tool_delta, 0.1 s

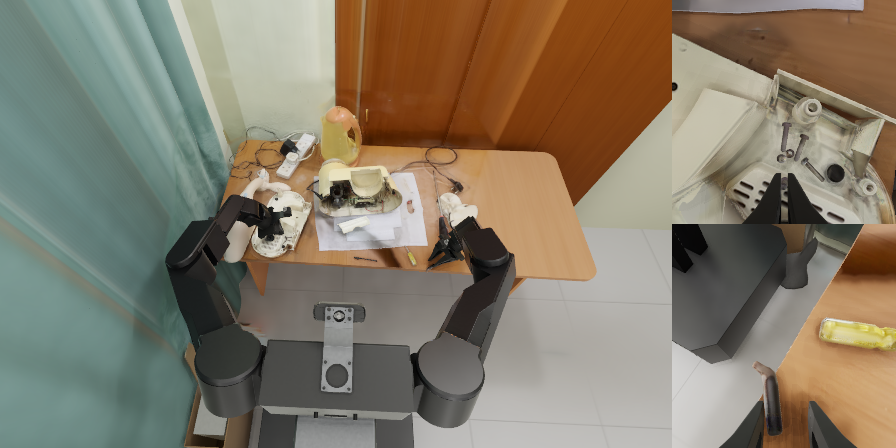R 337 1173 598, -64 71 -30, -44 -2 90, 24. L -200 1135 699, 46 88 9, 15 2 -99, 3. Camera 1194, 0 84 54, 100 0 0

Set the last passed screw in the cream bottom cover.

R497494506501500501499 L501505517498501500497
